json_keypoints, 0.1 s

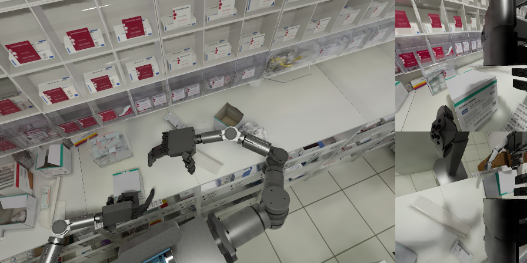R 395 -211 246, -19 -6 -98, -92 -35 20, 162, tips -101 2 163, -212 -170 119, -192 -197 120, -51 -80 42, -35 -101 40. L 413 95 143, 95 -14 -27, -4 -93 35, 163, tips -105 9 160, -200 183 117, -177 207 117, -47 84 41, -29 104 40. Camera -79 -64 1305, 48 -24 -85, -45 -89 0
{"right": {"points": [417.9, -203.5, 363.6, 478.8, -179.4, 228.0, 312.0, -242.5, 263.9], "thumb": [-100.6, 2.3, 163.0], "index": [-212.4, -170.3, 119.0], "middle": [-192.0, -196.9, 120.1], "ring": [-51.4, -80.1, 42.2], "little": [-34.9, -101.2, 40.5]}, "left": {"points": [298.5, 111.3, 175.0, 409.7, 9.3, 175.1, 416.1, 180.3, 110.6], "thumb": [-105.1, 8.6, 159.8], "index": [-200.3, 183.0, 116.8], "middle": [-177.4, 206.9, 117.2], "ring": [-46.5, 83.5, 41.2], "little": [-28.7, 103.7, 40.4]}}

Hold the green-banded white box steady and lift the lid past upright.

{"right": {"points": [420.2, -194.1, 349.6, 478.7, -175.6, 212.2, 312.9, -237.2, 253.3], "thumb": [-100.5, 2.0, 163.0], "index": [-212.3, -170.3, 119.1], "middle": [-191.9, -196.8, 120.2], "ring": [-51.5, -80.2, 41.8], "little": [-34.9, -101.3, 40.4]}, "left": {"points": [300.1, 113.8, 150.7, 409.0, 10.5, 162.1, 424.3, 179.2, 96.4], "index": [-199.9, 182.7, 117.2], "middle": [-176.9, 206.5, 117.7], "ring": [-46.6, 83.6, 40.8], "little": [-28.7, 103.7, 40.3]}}
